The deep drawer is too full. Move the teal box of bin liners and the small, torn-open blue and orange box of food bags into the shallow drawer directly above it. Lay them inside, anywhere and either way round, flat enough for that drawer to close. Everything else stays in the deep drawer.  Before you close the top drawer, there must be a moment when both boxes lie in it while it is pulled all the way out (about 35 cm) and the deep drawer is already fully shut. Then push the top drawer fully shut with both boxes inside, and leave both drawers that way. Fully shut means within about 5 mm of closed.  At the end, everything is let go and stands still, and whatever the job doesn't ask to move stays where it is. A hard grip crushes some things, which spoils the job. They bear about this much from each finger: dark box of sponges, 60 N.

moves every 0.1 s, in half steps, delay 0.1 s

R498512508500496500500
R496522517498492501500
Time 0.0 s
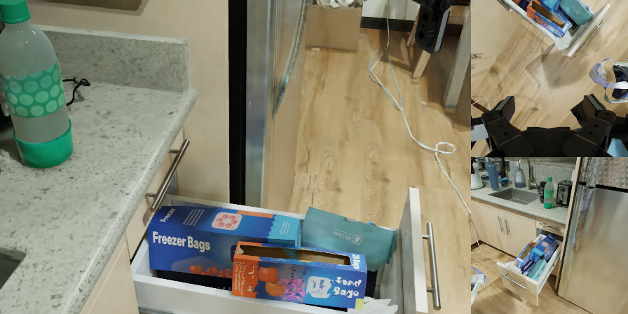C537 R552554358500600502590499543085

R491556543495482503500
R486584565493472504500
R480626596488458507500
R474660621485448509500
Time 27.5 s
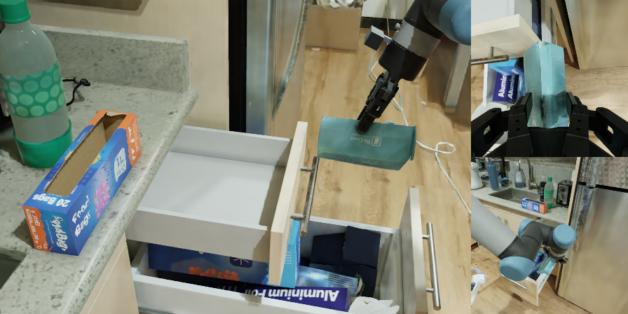C537 R562642464462591483525527593042

R416318391488500450490
R385334366486502449490
R362352350483502451490
R335386342481504458490
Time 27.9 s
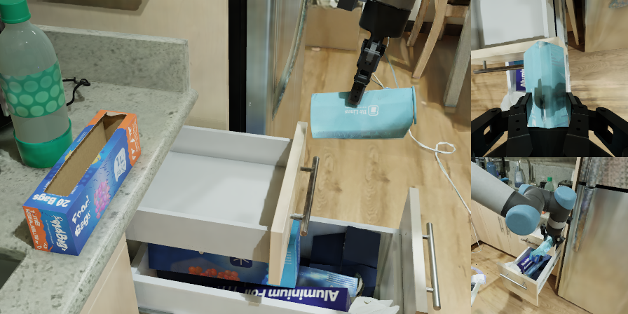C537 R551621451481596478530527591042

R316416337480504464490
R305442340481506470490
R299460345480506474490
R306488376484504482490
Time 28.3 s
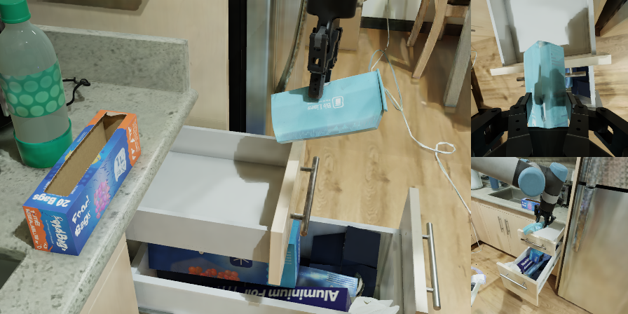C537 R529611433494595471536530588042

R315510407487504486490
R349522438492502492490
R380528462495502495490
R419524476
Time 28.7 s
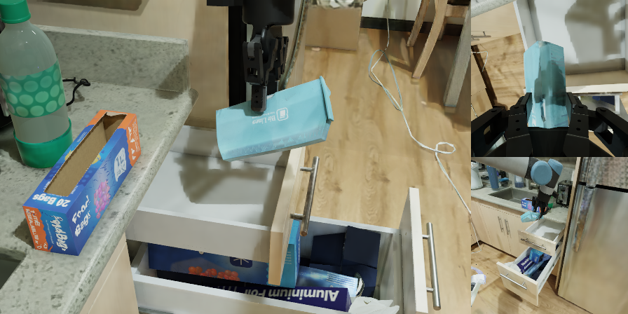C537 R509611423498594466539532586042

R452518486
R473514491
R485510494
R491508494
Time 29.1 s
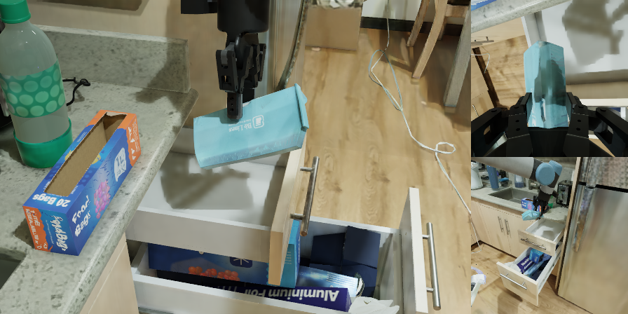C537 R504612422499594466540532586042

R493508494
R495506495
R497506497
hold
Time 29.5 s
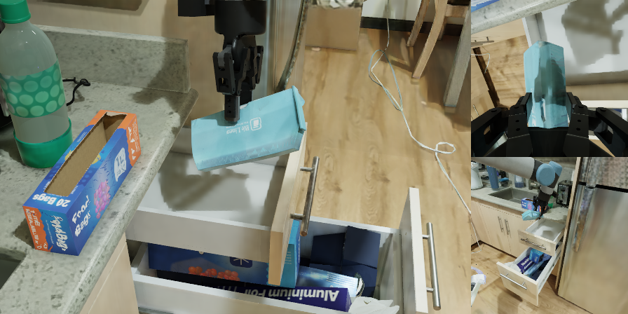C537 R503613421499594466540532586042

hold
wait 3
R501510504500500498490
R502524509499500496490
R498560518499500489490
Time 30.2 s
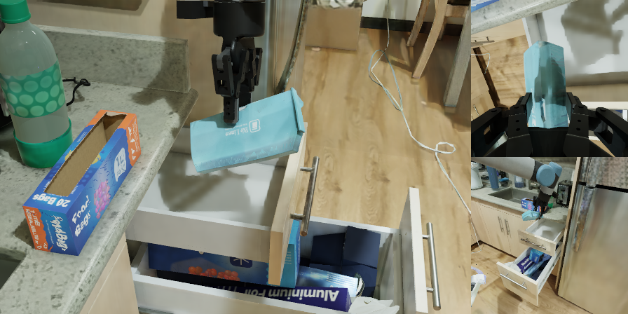C537 R502614421499594465540532586042

R494592525496498484490
R480614524498498485490
R468626521497498487490
R454622520498500493490
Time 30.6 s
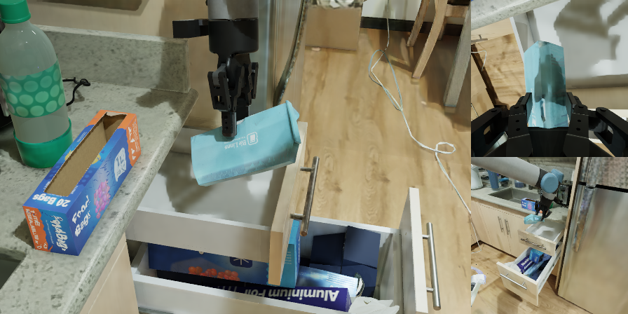C537 R501625424505593464541531586042

R444616517498502500490
R441598514496504517490
R441582512493508535490
R455574507483512560490
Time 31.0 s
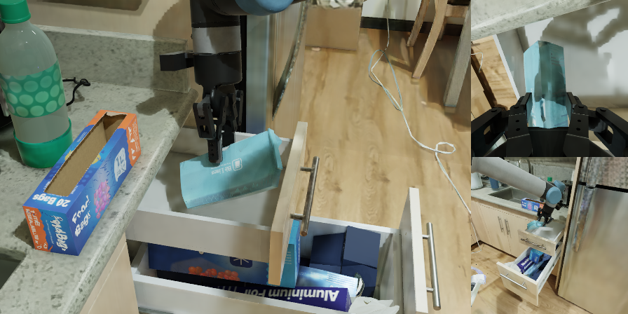C537 R494638426502593463541533585042

R470572503473514578490
R490570500464514588490
R503570497460514593490
R509560498467512576490
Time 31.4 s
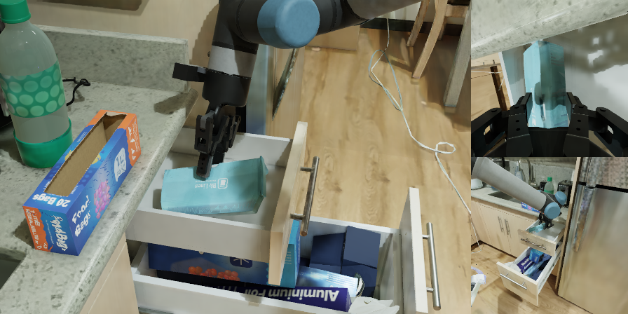C537 R490647426471583453531555578042

R511550499473510557490
R508534500483508535490
R508522500491504520490
R506514500496502509490
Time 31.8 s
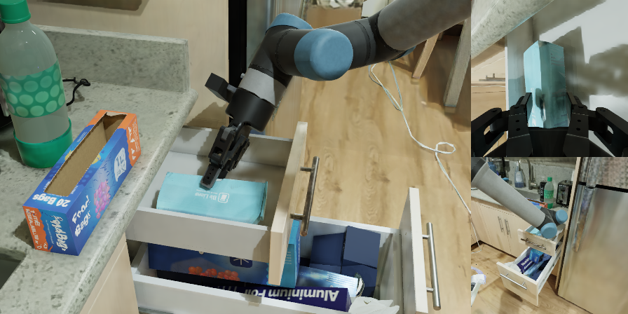C537 R491652426451569447520568570042

R504508499
R504506499
R504504499
R504502501
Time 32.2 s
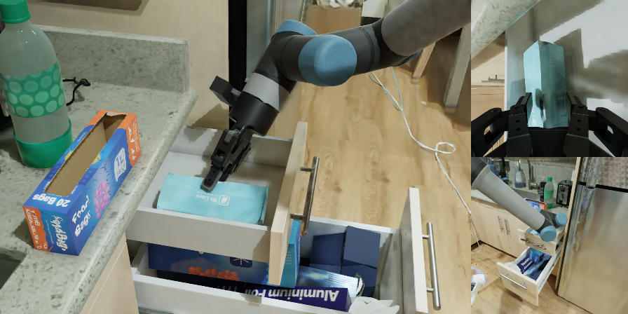C537 R491653426450568446519569570042

hold
hold
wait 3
R500500500500500500520
R500500500500500500520
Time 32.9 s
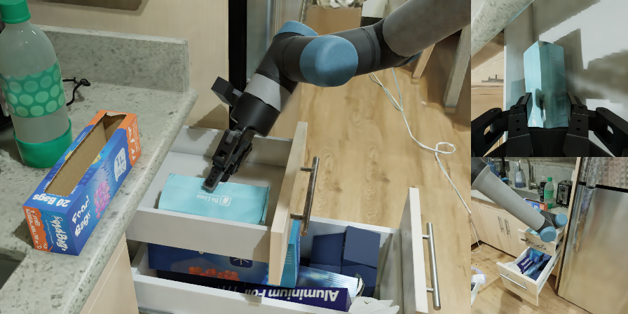C537 R492653426450568446519569570042

R500500500500500500520
R500500500500500500520
R500500500500500500520
R500500500500500500505
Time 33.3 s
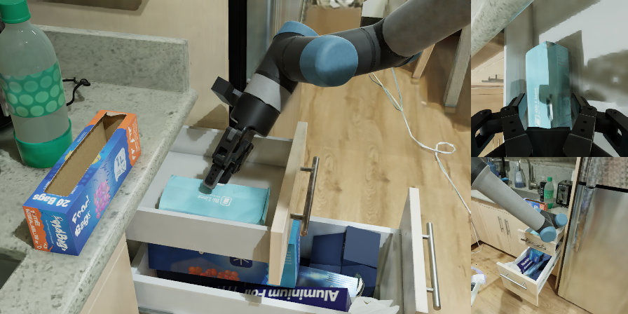C537 R492653426450568446519569570062

hold
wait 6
R505492505501500504500
R511484513502500507500
R529460524509502515500
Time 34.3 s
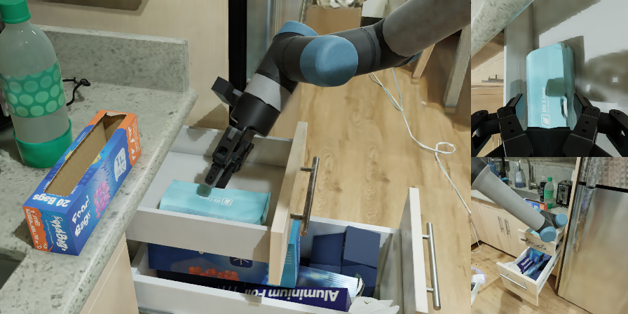C537 R492653426449568446519569570062

R546438532516504520500
R574406527538510520500
R596382520557516518500
R629376513572516516460
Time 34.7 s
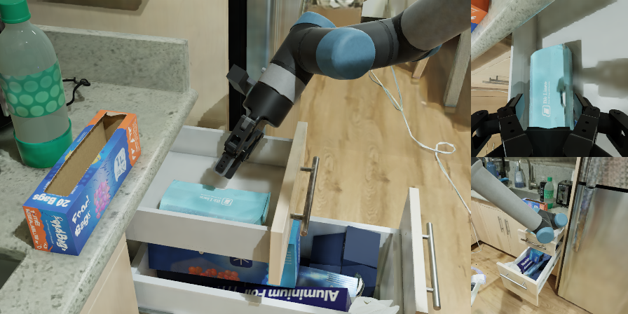C537 R498645429443568454515564575062

R652378509581514514460
R685410509575502512460
R712440511570490509490
R731472514562478507460
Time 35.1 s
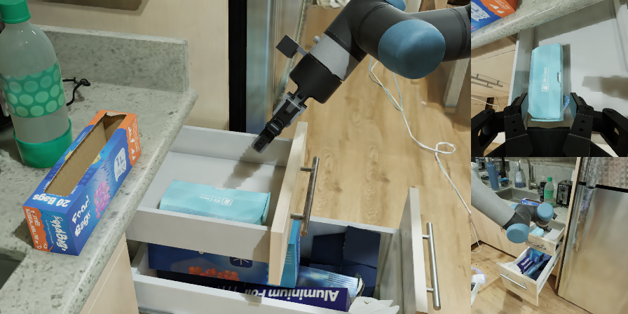C537 R518632431437575479516538591037

R745494515557468504463
R750518514552462507478
R752534513548458508478
R747560508537456515484
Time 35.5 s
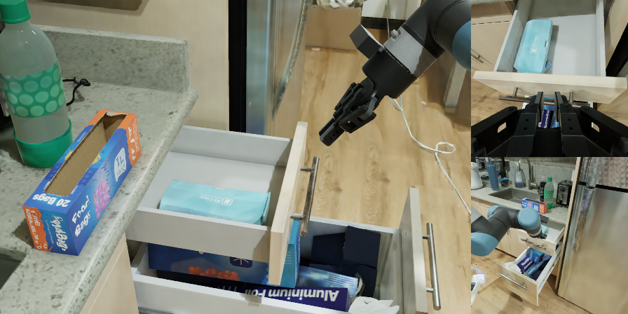C537 R547632434437577489502516599005

R740580504530454522495
R727608499517450531500
R716630494507448539500
R703650488499446545500
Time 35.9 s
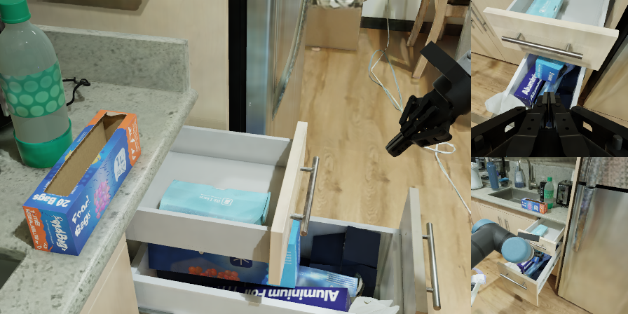C537 R576643434433572484481505598002

R693664488492444548499
R667684482491450545499
R646700476489454543499
R605720468492466533499
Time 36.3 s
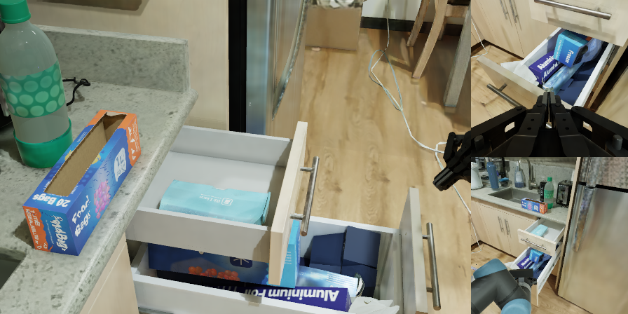C537 R598664433426558466459502591002

R569736462494476523499
R535746457497484514499
R512750453498492508499
R484734457499496504499
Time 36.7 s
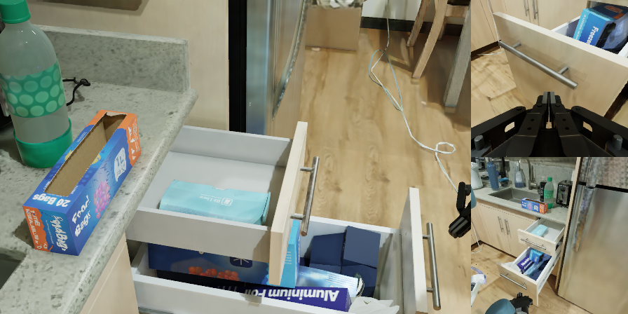C537 R606692429425550457451500587002

R465718460
R435680470
R415650477
R416608483
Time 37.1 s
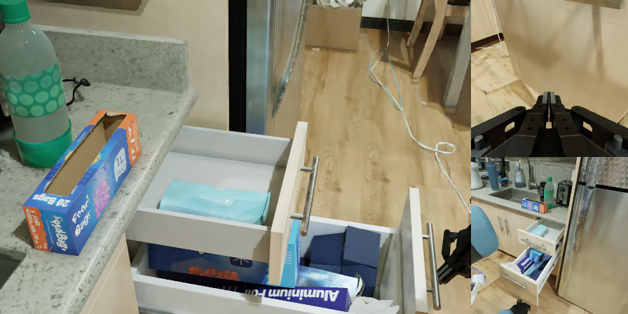C537 R601717424425550457450500587002

R424578489
R446548493
R466528498
R482514500
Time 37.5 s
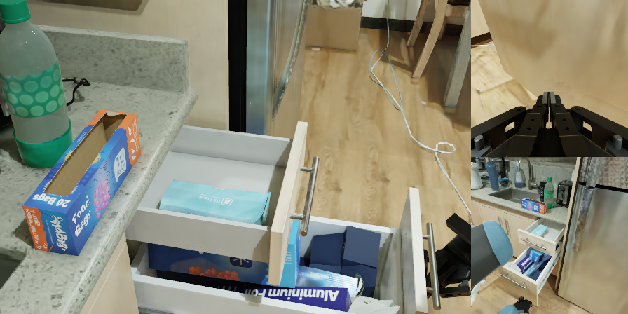C537 R593726423425550457450500587002

R490508500
R494504500
R496502501
hold
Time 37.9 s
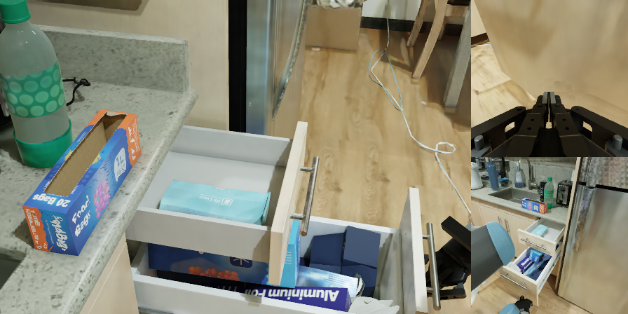C537 R592726423425550457450500587002

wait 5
R496500501
R489500503
R481500503
R474500506
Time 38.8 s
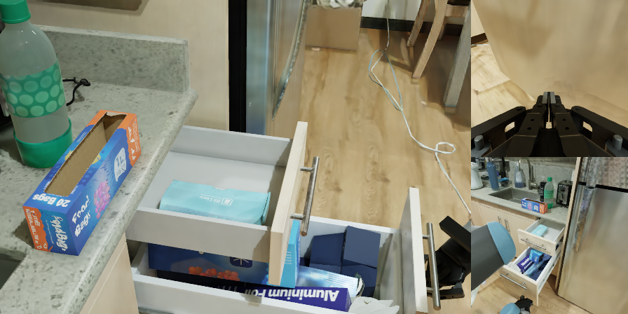C537 R591726423425550457450500587002

R465500508
R456500510
R439500514
R424500516
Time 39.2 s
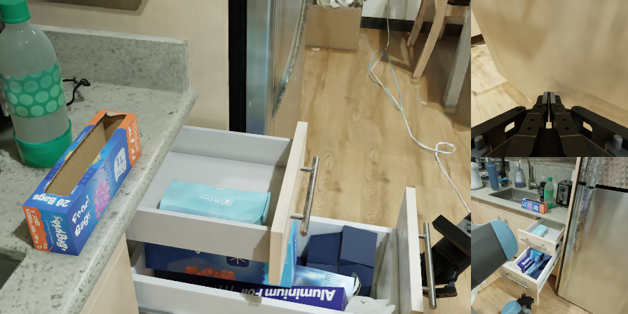C537 R586726424425550457450500587002

R395500524500498500499
R373500528
R345500536
R323500541
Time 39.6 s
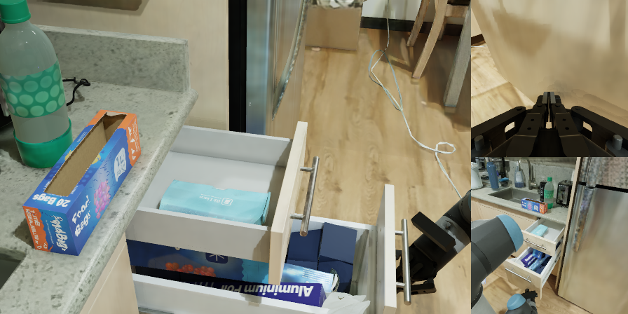C537 R574726427425550456449500586002

R308500545
R297500547502498500499
R293500546
R291498545502502500499
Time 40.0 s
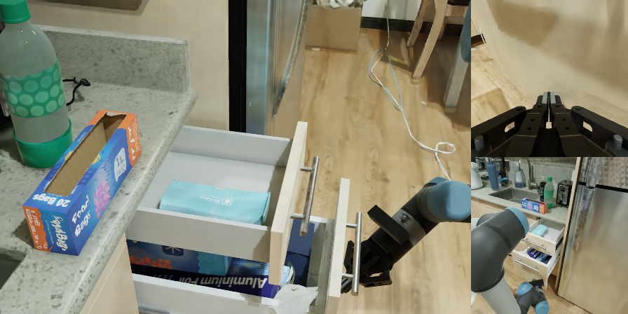C537 R551727433426550456449500586002

R289498545500510500499
R287498544500520502499
R287498544500530502499
R287498544500536502499
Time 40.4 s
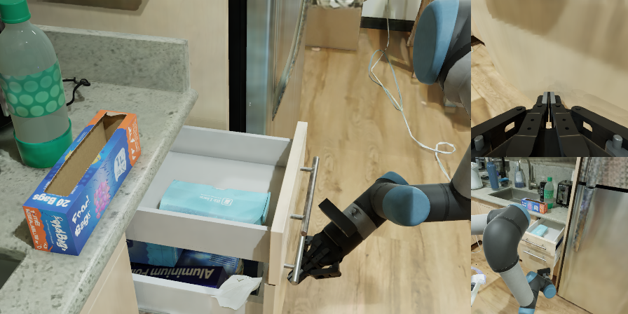C537 R526727439424551460454500589002

R287498544500546502499
R288498542500554502499
R299498539500558502499
R308498535500562502499
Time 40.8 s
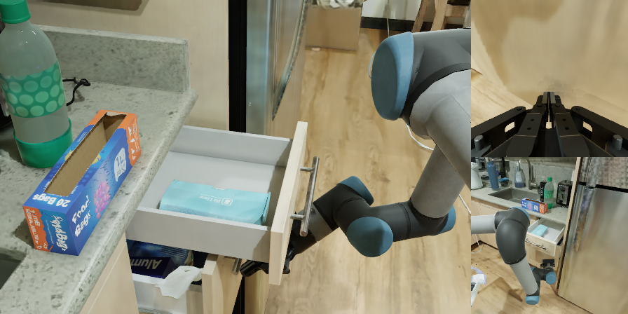C537 R501728445418551475471500596002

R330498530501560504499
R347500526501556504499
R380500520501546504499
R408498514499536504499
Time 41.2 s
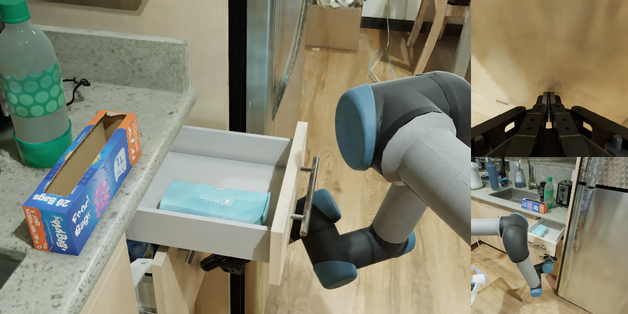C537 R481728449414551495495500600002

R438496509500524502499
R459494506500514502499
R474492504500508500499
R483492502
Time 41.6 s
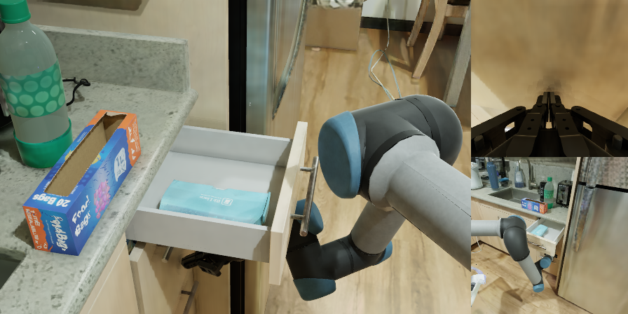C537 R474728450413550504504500600002

R487490501
R490490500
R491490502
R493490502
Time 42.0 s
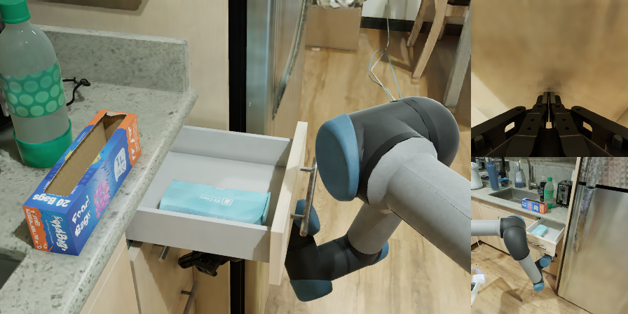C537 R473727449414550504505501600002

R495490503
R495492503
R497492503
R497492503
R497492503
R499494504
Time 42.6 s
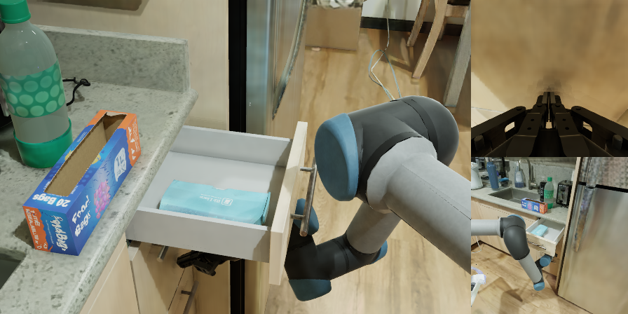C537 R472727449414550504505500600002

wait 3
R513498499500496500499
R526498496500492500499
R563500487500480498499
R598504479500468498499
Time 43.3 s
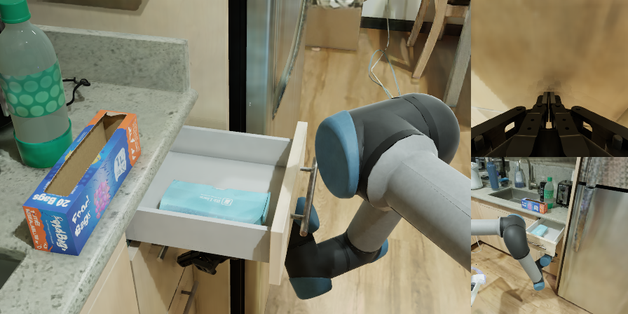C537 R473726449414550502503500600002

R650504469499454496499
R691504461498444493499
R727492457487448485499
R750480457479454476499
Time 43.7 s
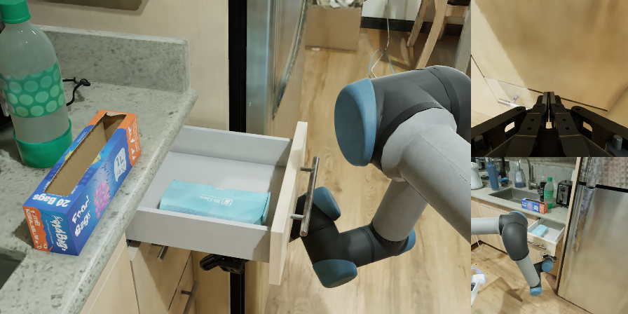C537 R491727446417554486483500599002

R762456456467470467499
R764438456457484458499
R749402459446508454522
R734370463436530449522
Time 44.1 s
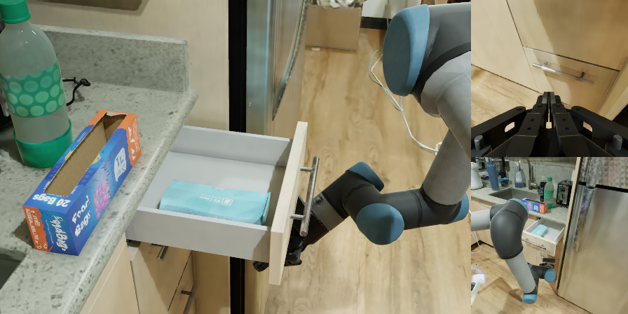C537 R522721442428562469474517595002

R693338471430556450522
R658314477426576449522
R617302484426592451514
R587296489429602454500
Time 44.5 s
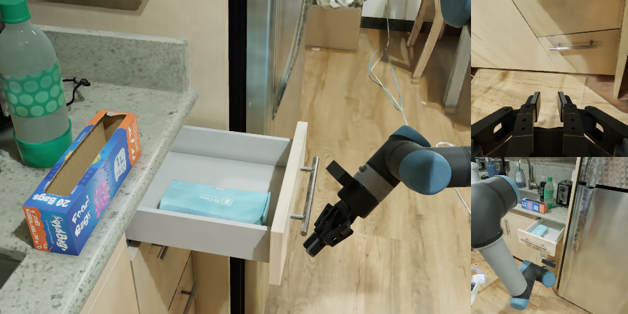C537 R544700440434568467503546589024

R563296489430610460500
R545298486432616467500
R528308478435622480500
R515316471438626491500
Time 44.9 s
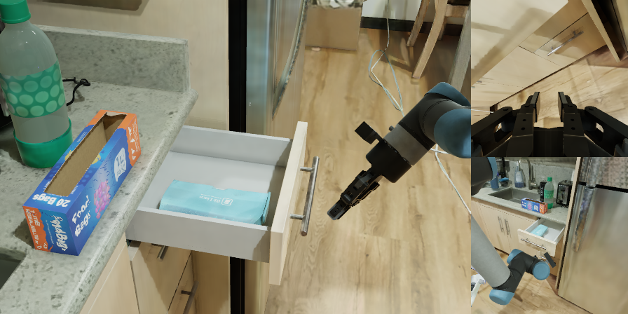C537 R551675439433571478548564560024

R503332462446628503500
R493344455452628513500
R486372457461612517500
R481392460467598519500
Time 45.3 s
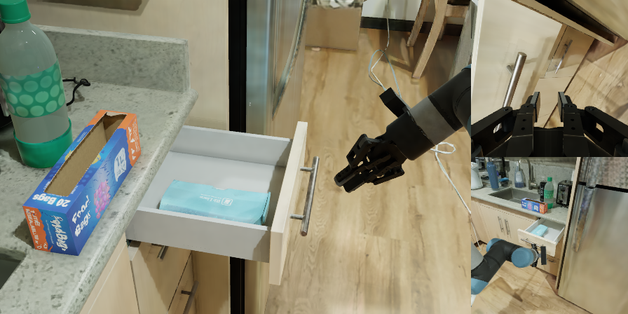C537 R550655435427568501568572514024

R474428473478570515500
R467456484485546511500
R471478491490526506500
R478492497495514505500
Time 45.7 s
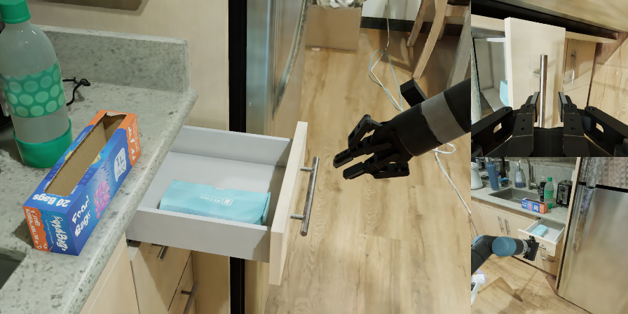C537 R547646432425565516564576489024

R488500497495506503500
R495506497
R499506498
R499508498
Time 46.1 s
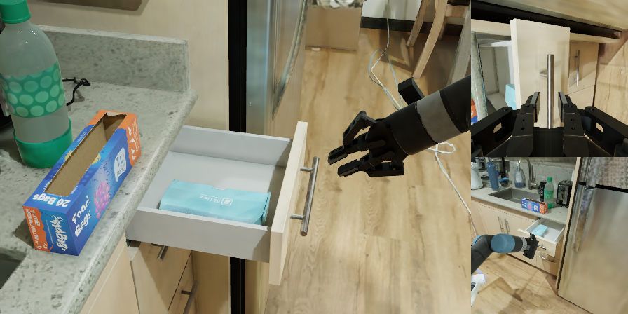C537 R546645432425564517563577487024

R500506498
R500506498
hold
hold
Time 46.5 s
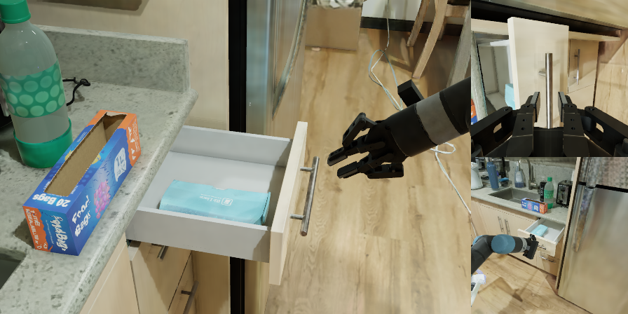C537 R545646432425564516562577486024

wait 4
R490508506
R480518507
R458534510
R441550512
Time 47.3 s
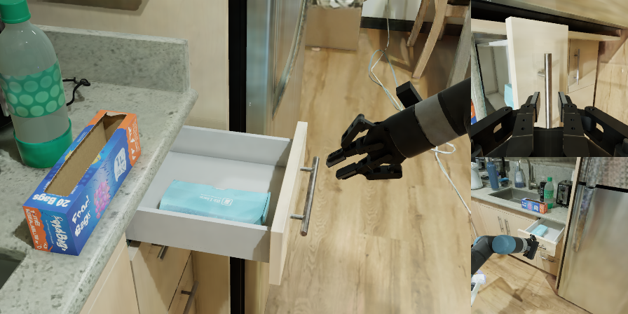C537 R544648432425564516562577486024

R439552512
R442548510
R457536508
R472522503
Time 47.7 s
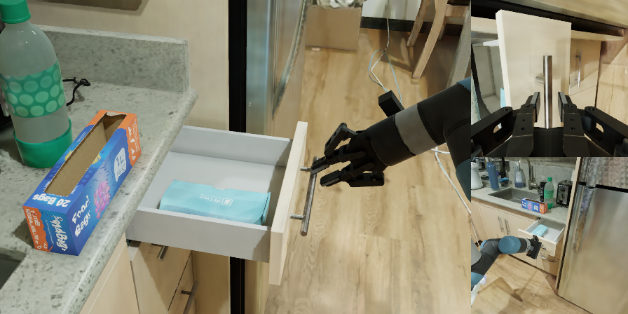C537 R537654434425564517562577486024

R483514502500500498493
R492508500500500498493
R496504499500500500493
R496502499
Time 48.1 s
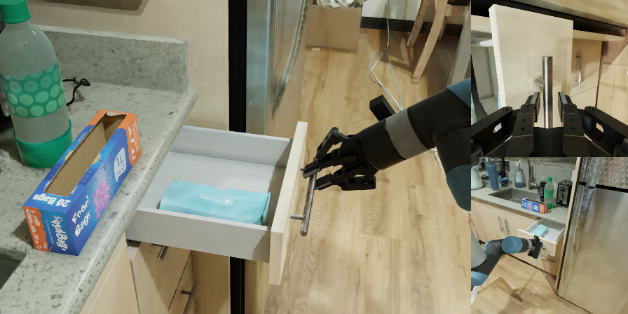C537 R536655434425564517563577486020

hold
hold
hold
hold
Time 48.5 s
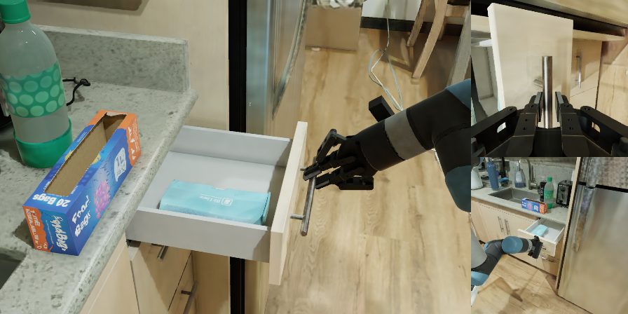C537 R535655434425564517562577486017

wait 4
R506500500
R511500499
R522500495
R531500493
R552500488
R570500484
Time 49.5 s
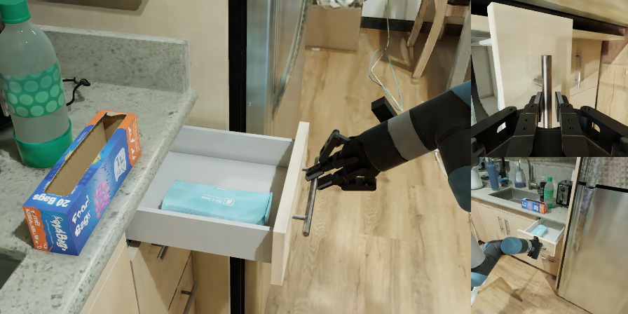C537 R538655433425564516562577486017

R592500479
R607500477
R605500476
R600500477
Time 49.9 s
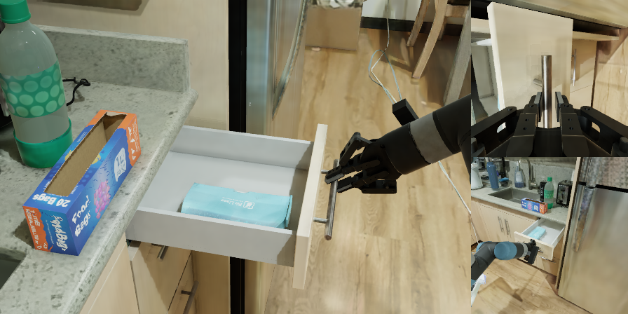C537 R548655431425564516562577486017

R580500483
R563500487
R546500491
R534500494
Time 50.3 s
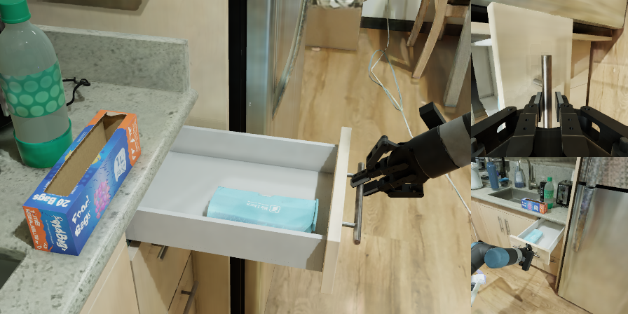C537 R557655429425564516562577486017

R524500496
R515500498
R511500499
R506500500
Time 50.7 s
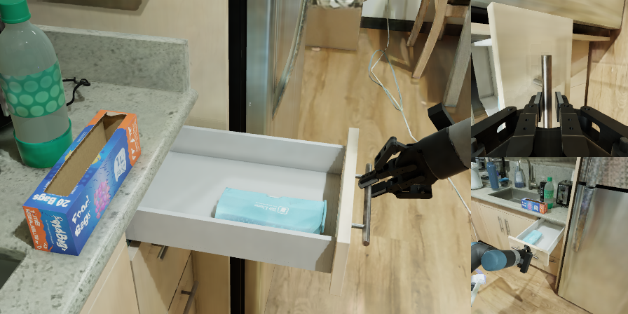C537 R559655429425564516562577486017

R506500500
R504500499
R504500499
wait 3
R504494499
R506488500
R526470494500502498513
